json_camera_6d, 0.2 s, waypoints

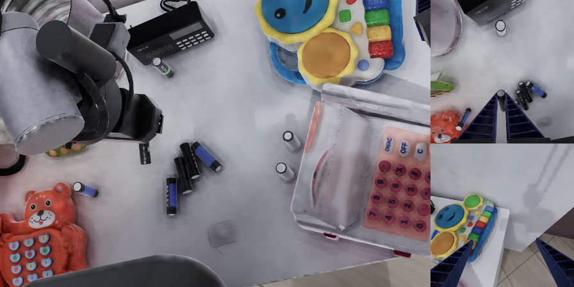R 267 -187 703, -14 -55 82, 87 -46 -16, 103. L -97 -16 872, 29 11 95, 95 6 -29, 14. Camera 835, -30 -24 -92
{"right": {"position": [0.267, -0.187, 0.703], "rotation": [-0.467, -0.698, -0.543, 0.873, -0.461, -0.159], "gripper": 0.103}, "left": {"position": [-0.097, -0.016, 0.872], "rotation": [0.087, -0.993, 0.085, 0.955, 0.058, -0.292], "gripper": 0.014}}

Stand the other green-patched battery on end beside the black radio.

{"right": {"position": [0.267, -0.187, 0.703], "rotation": [-0.467, -0.698, -0.543, 0.873, -0.461, -0.159], "gripper": 0.103}, "left": {"position": [-0.102, -0.029, 0.875], "rotation": [0.034, -0.998, -0.057, 0.956, 0.049, -0.289], "gripper": 0.000}}
